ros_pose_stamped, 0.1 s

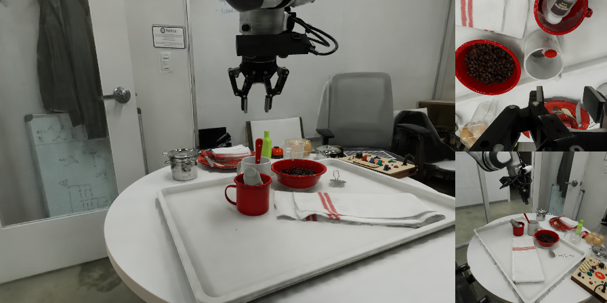R 634 135 251, 28 -13 -95, 44 90 0, 45. Camera 117 497 310, 85 -46 -26, -48 -87 -3
pose: {position: {x: 0.6345, y: 0.1346, z: 0.2513}, orientation: {x: 0.221, y: 0.963, z: -0.034, w: 0.152}}
gripper: {position: 0.0447}

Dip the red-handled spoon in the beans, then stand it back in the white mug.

pose: {position: {x: 0.6202, y: 0.1320, z: 0.2512}, orientation: {x: 0.229, y: 0.963, z: -0.038, w: 0.140}}
gripper: {position: 0.0453}
